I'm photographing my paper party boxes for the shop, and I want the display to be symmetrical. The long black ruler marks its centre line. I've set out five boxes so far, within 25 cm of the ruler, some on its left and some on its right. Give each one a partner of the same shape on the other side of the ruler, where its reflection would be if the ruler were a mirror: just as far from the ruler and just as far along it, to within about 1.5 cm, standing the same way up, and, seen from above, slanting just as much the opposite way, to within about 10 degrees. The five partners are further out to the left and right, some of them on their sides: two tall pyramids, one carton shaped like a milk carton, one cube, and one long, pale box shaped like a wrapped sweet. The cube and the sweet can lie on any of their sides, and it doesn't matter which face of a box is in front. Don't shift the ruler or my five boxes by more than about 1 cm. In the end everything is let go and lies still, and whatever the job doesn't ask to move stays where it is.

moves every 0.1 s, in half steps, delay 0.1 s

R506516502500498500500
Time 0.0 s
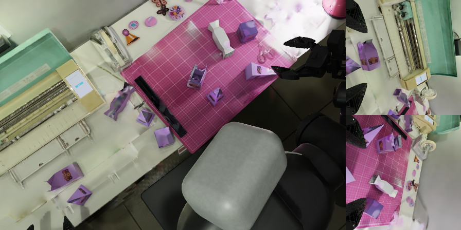C579 R583729343429558540551503586092e621708236 L406726215480556580597501524093e498709146

R512532503500494500500
R527560503500480504492
R536580504502466508492e551476542
R548602507501458510488e562474577
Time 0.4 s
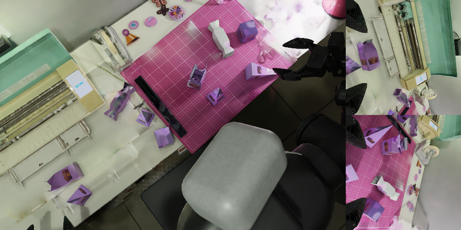C579 R586737344424555533541501591090e623707240 L406726215480556580597501524093e498709146

R554618504498452506492
R548610507497456508495
R540594511499462509500
R529568511498478506500e503484615
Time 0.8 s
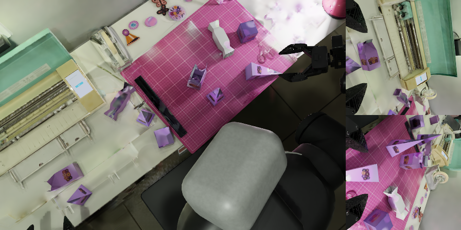C579 R595758344414551506507501600080e630704260 L406726215480556580597501524093e498709146

R519548512498492503500e504480580
R512528500
R501510498
hold
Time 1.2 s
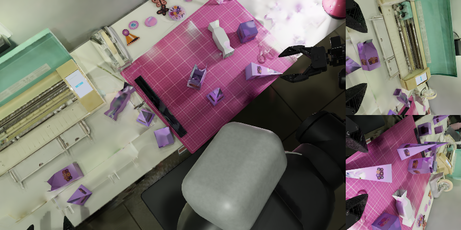C579 R599766346413549499501502600080e630702275 L406726215480556580597501524093e498709146

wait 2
R483514501502498501500
R467530500
R452546498503500499500
R446552496e484510506
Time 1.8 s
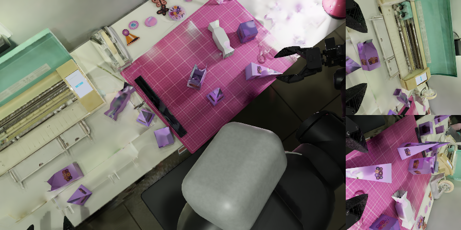C579 R595770346413549499500501600080e628704276 L406726215480556580597501524093e498709146

R453544496e487506513
R464538494
R469528500500500500460
R472524499499500502460
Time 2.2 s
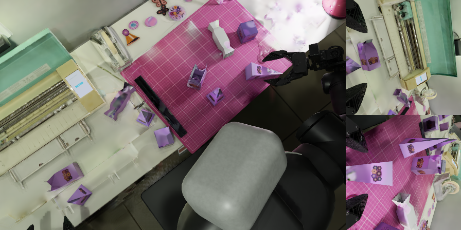C579 R586778346413549500500500600077e625706278 L406726215480556580597501524093e498709146

R486514500500500500460
R494506501500500500460
R500502500500500500460
R500502500500500500460
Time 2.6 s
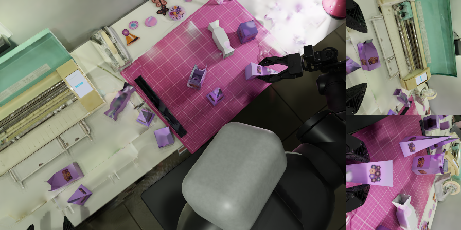C579 R584781346413549500500500600042e623707279 L406726215480556580597501524093e498709146

R500484500500500500460
R501466498
R501456498e542480463
R502458497e541478469
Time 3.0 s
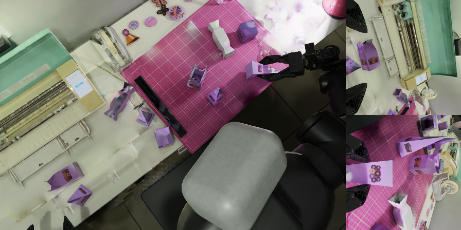C579 R583776346413548500500500600042e626706276 L406726215480556580597501524093e498709146

R503478492
R500494496
hold
hold
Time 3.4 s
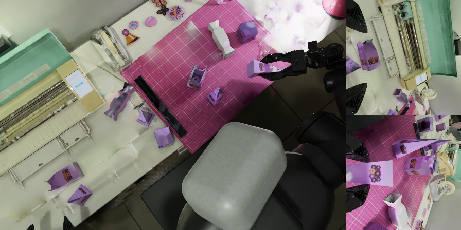C579 R583772345413549500499500600042e630703272 L406726215480556580597501524093e498709146

hold
R502480501
R502460501500500500490
R501424498500488493490
R499400494499480487490
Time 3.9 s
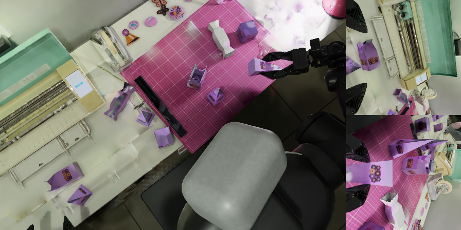C579 R583767345413549498499501600042e633700271 L406726215480556580597501524093e498709146

R489380491502462478490
R484380480499450471490
R467382477503442469490
R455392469507442467490e532394580
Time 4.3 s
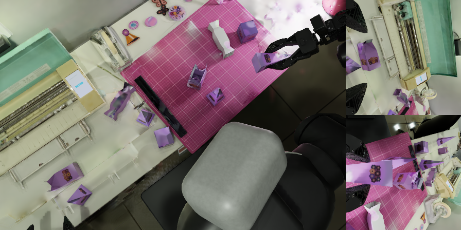C579 R581743343426563475472505596042e643686276 L406726215480556580597501524093e498709146

R440420457510446469490e522398573
R432444447514446471490
R419476437518446471490
R406492436522444469490
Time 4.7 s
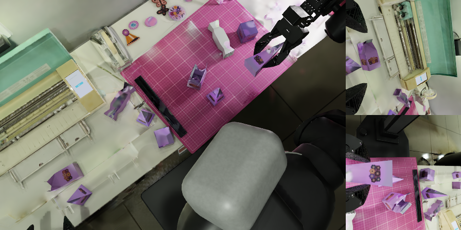C579 R568728334455579458439507579042e645667292 L406726215480556580597501524093e498709146

R395498438525444471490
R394500447529444473490
R394502459533444474490
R396504470538446474490
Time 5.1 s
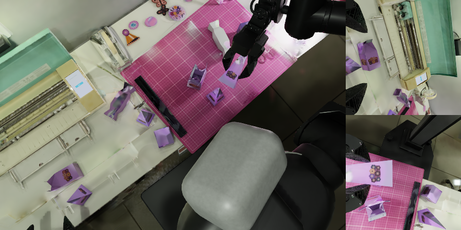C579 R545728324486593465415507553042e629642314 L406726215480556580597501524093e498709146

R390504483542448479490e312400561
R384502493545450486490e315434534
R378502498548452492490
R377500503548454495490
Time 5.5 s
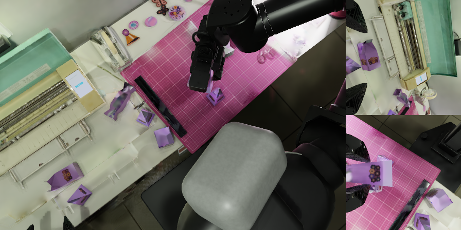C579 R522728323507600495403508523042e592619326 L406726215480556580597501524093e498709146

R397512501543462496490
R414522505538470500490
R448548503534474503490
R468568501536476504490
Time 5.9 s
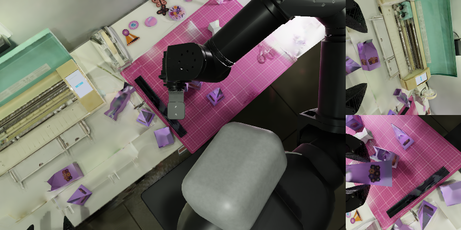C579 R502731325504596528400504500042e562616323 L406726215480556580597501524093e498709146

R496600495542474505490
R504620493547468508490e377628477
R517634485536474504490e401658477
R522638481525482502490
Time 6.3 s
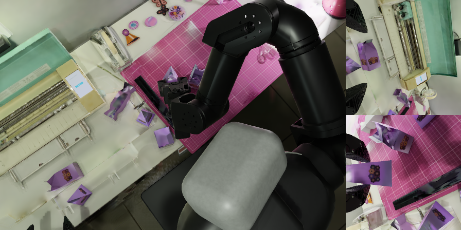C579 R497749327489582557402499482042e541631318 L406726215480556580597501524093e498709146

R511606493516490501490
R519588493505498496490
R506556502
R504540500
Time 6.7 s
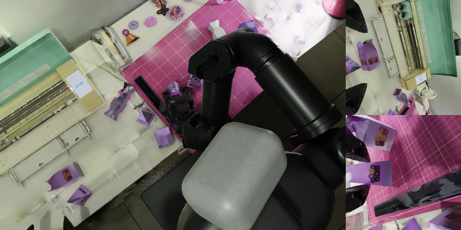C579 R499769325485576563403500476042e534655315 L406726215480556580597501524093e498709146

R502530501
R502526501e521534508
R500516500500500500530e525528513
R505512503500502500530
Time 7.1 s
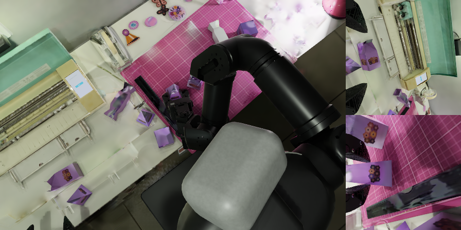C579 R499774325484576564403501476043e536662316 L406726215480556580597501524093e498709146

R500504500500500500527
R500502500500500500513
hold
hold
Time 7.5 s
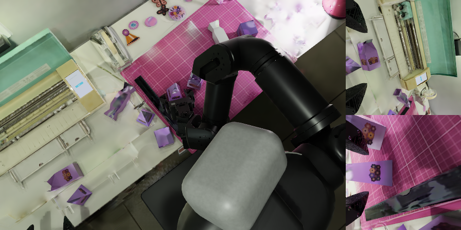C579 R500775325485576564403500476071e538664316 L406726215480556580597501524093e498709146

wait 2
R502484489
R507470478
R507446459
R509428449e487466499
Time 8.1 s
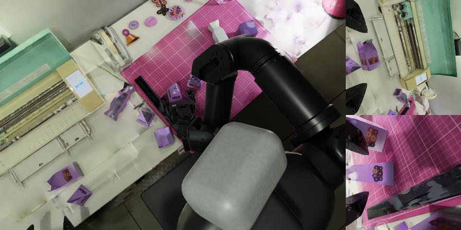C579 R501771322485576564403501477071e537661316 L406726215480556580597501524093e498709146

R508428465498500499500e502462508
R513438491498506499500
R510440530497516498500
R509444553495522497500
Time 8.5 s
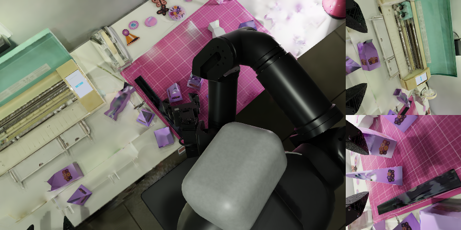C579 R504758317488577563402502480071e538654318 L406726215480556580597501524093e498709146

R518442587493540496506e597466559
R527446600487550494506e608478557
R540456613484558499509
R554464610483558501507
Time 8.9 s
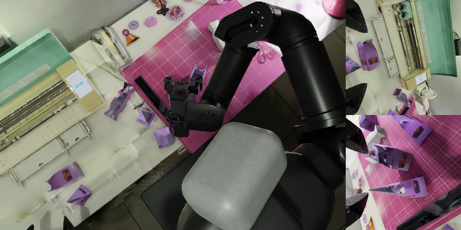C579 R510749334510581557401507508076e555647328 L406726215480556580597501524093e498709146

R569476605482556503509
R572482603481556504507
R577490599477556509509
R583494597479556515506
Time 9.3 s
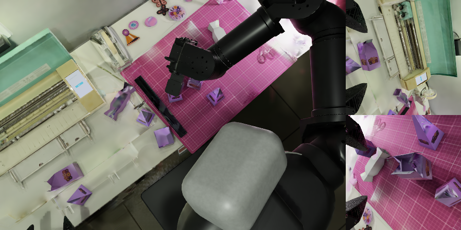C579 R524745354529589537411510545086e576646333 L406726215480556580597501524093e498709146

R590504593481556519505
R592510587482554522500
R596520580484552525500
R598526576487552527500
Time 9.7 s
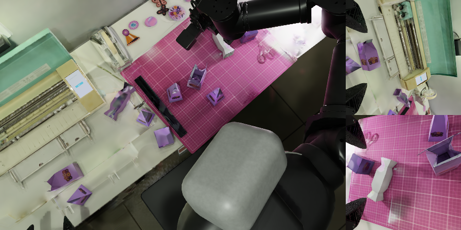C579 R542746372525596512433508574092e594649332 L406726215480556580597501524093e498709146

R604538564488550530500
R606544557491548532500
R603550544496538526500
R596552532500528519500
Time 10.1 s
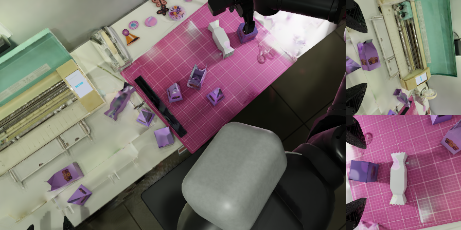C579 R563754385505600499460503592092e609653328 L406726215480556580597501524093e498709146

R568542517498514511500
R553532510498506503500
R520516506
R509506501
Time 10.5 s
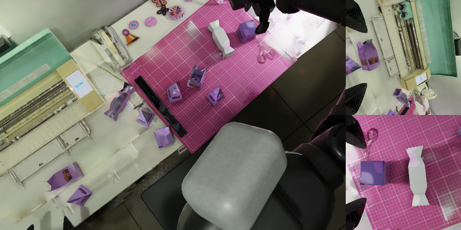C579 R575762389498600499468501595092e615655325 L406726215480556580597501524093e498709146

hold
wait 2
R497520498
R498538499
R502554497500500500500
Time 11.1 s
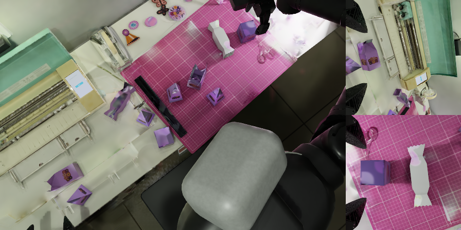C579 R576764389498600499468500595092e615656325 L406726215480556580597501524093e498709146

R504558498
R503552495
R502544497
R501536498500502500460
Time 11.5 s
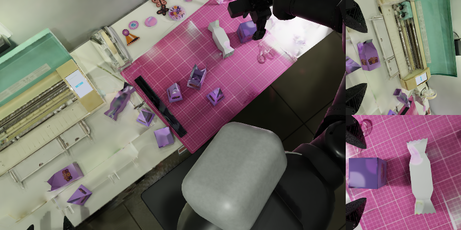C579 R575774389497600499468500595092e611661326 L406726215480556580597501524093e498709146

R503532499500502500460
R503518499501500498460
R501506498501500498460
R500502500500500500460
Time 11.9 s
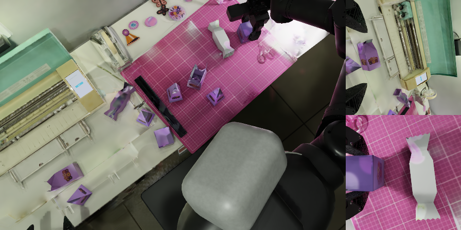C579 R576779389498600499469500595058e608663326 L406726215480556580597501524093e498709146

R500500500500500500460
R500484500500500500460
R500466500
R501454503
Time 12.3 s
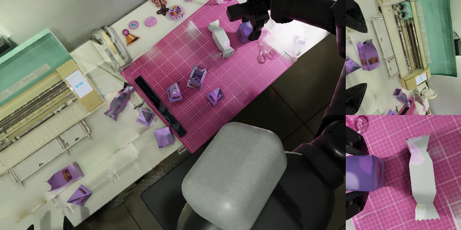C579 R576778388498600499469500595058e609662326 L406726215480556580597501524093e498709146

R498454503
R498472503
R498488503
hold
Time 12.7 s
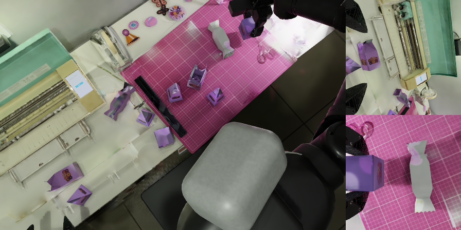C579 R576771389497600499469500595058e613659326 L406726215480556580597501524093e498709146

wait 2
R500478500
R500458500
R489422498502494501490
R478396493502490501490
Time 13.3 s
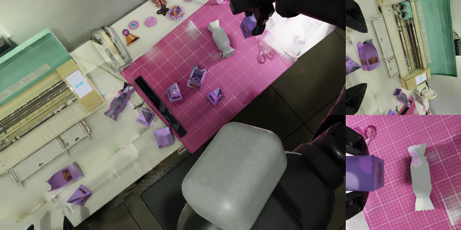C579 R576765388498600499469501595058e615656325 L406726215480556580597501524093e498709146

R450392485502484501490
R432402476502480501490
R407426460501478503490
R393444451503478502490
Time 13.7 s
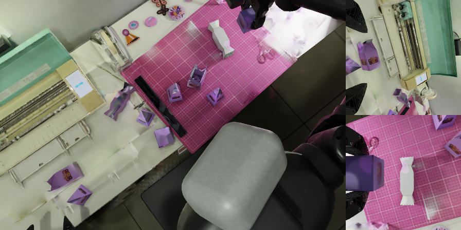C579 R567746383499600499458501591058e618650324 L406726215480556580597501524093e498709146

R379470440502474501490
R376484438502474501490
R383494426500476500490
R389498418500476500490
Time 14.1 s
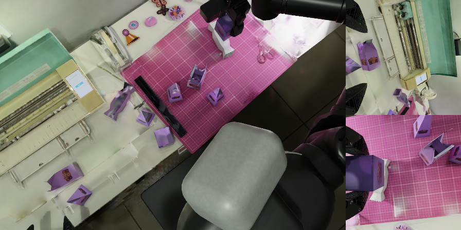C579 R544740372499600500444499583058e611648327 L406726215480556580597501524093e498709146

R403500403500474500490
R415500392500474500490
R434500380500474500490
R446500371500474500490
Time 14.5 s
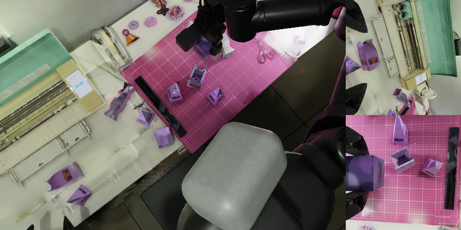C579 R525740352499600501431499572058e601648331 L406726215480556580597501524093e498709146

R465502364500476500490
R477502360500474500490
R487520364498476499490
R489536368498480499490
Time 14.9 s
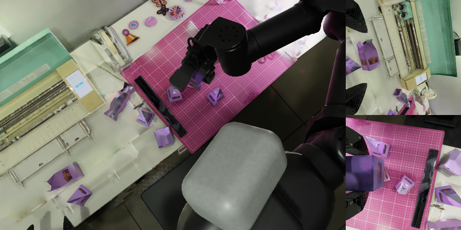C579 R518741326499600502420498560058e594650332 L406726215480556580597501524093e498709146

R493566384498486499490
R495586400497492501490
R500608429
R501618446e463572484
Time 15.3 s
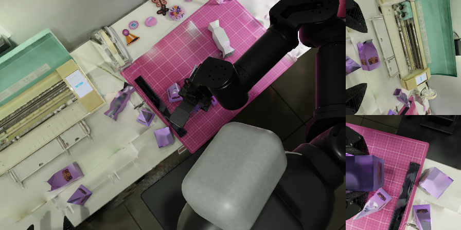C579 R516754305498600502416498554058e583660332 L406726215480556580597501524093e498709146

R505604473e474554486
R508580484
R502556497
R505544496
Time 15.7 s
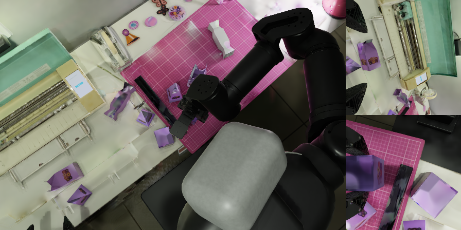C579 R516772300499600501415498553058e579671329 L406726215480556580597501524093e498709146

R501532498
R501528498
R499518497500500500529
R501510498500500500529
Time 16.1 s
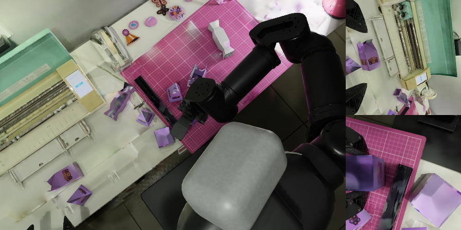C579 R516778300499600501416499553059e578674328 L406726215480556580597501524093e498709146

R500504500500500500526
R500502500500500500513
hold
hold
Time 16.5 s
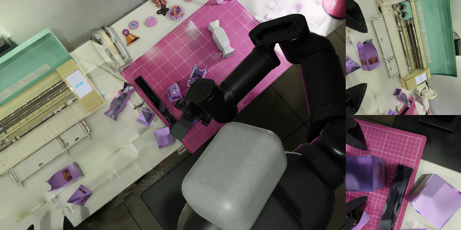C579 R517779300499600501416499554087e578674328 L406726215480556580597501524093e498709146

hold
R500482500
R500462500
R501430503
R504406505498502499500
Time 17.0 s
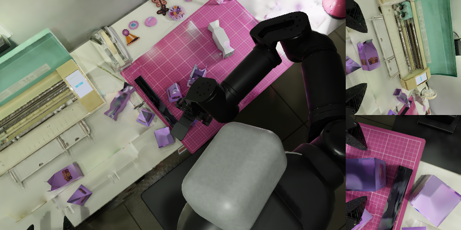C579 R517774300500600501415499553087e580672329 L406726215480556580597501524093e498709146

R520406513493516500500
R537416524490530501500
R556428531486546503500
R561436531483554508500
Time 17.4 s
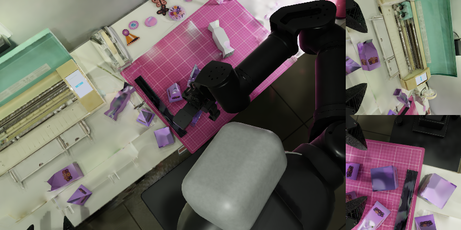C579 R524757303500600495425504566087e590665330 L406726215480556580597501524093e498709146

R563448547485560512500
R560456559489564514500
R558468572491566514500
R555476582494566513500e596456457
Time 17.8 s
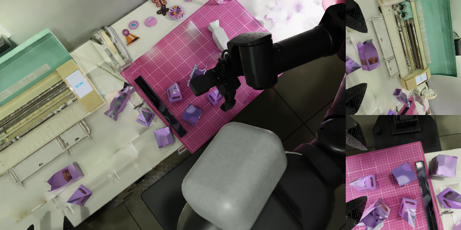C579 R536747312487598487459507591087e615664323 L406726215480556580597501524093e498709146

R549484590500566512495e577442461
R549488598502568511495
R547496598502566508495
R547502598502566508500
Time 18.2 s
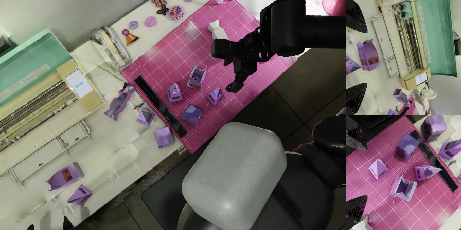C579 R545745330474596495504506600083e630655315 L406726215480556580597501524093e498709146

R537512595503566507500
R539520596504566505500
R526532590502564504500
R524542589502566501500
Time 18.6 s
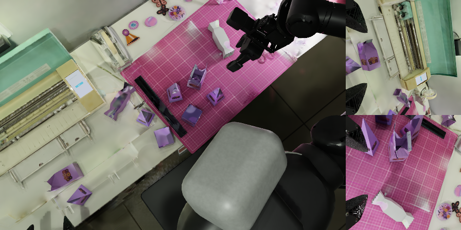C579 R552747350470595513550504587082e635651312 L406726215480556580597501524093e498709146

R508550581501564503500
R503556578500564500500
R496564571498552499500
R489568566499542502500
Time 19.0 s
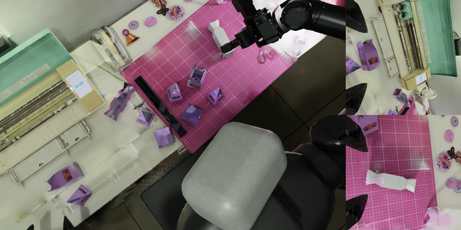C579 R553757368478594527583503556082e631658314 L406726215480556580597501524093e498709146

R488554552499526502500
R490542534498510499500e466524516
R494518520e481506512
R495502508
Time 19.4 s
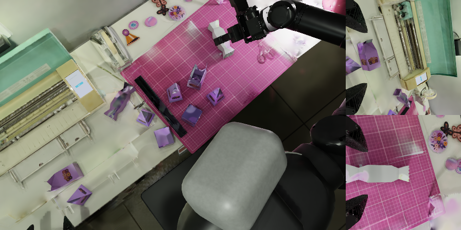C579 R552767377483594529591504542082e623667317 L406726215480556580597501524093e498709146

R498496503
hold
hold
R494514506
R494530510502500497500
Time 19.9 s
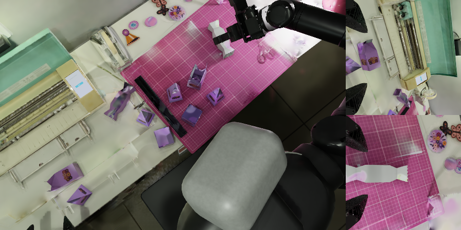C579 R551767378483594529591504542082e622668318 L406726215480556580597501524093e498709146

R491542511502500494500
R491546511502500494500
R493540512
R494534510
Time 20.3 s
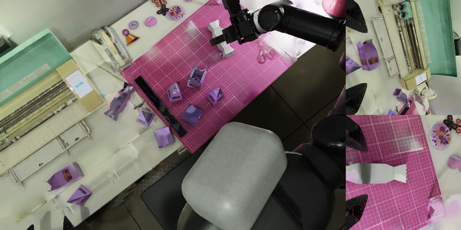C579 R550776381486594531591500542082e617672319 L406726215480556580597501524093e498709146

R495526511500500500460
R496524510500500500460
R497512505500500500460
R499504502500502500460
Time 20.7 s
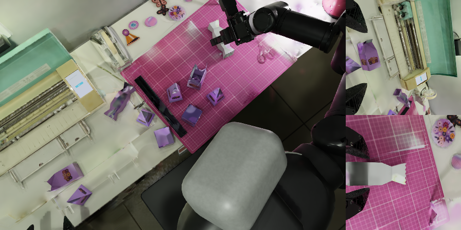C579 R549781382486594531591500542051e614675320 L406726215480556580597501524093e498709146

R499500502502502501460
R498500499500500500463
R500482496500500500463
R499466497500500500463
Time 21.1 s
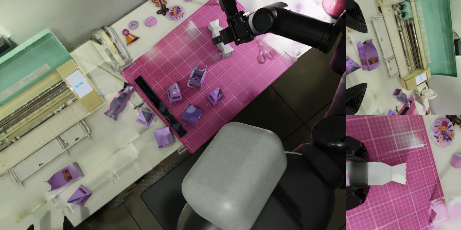C579 R549781383487594531591499541038e614675320 L406726215480556580597501524093e498709146

R499454502
R496452502
R496470502
R496488502
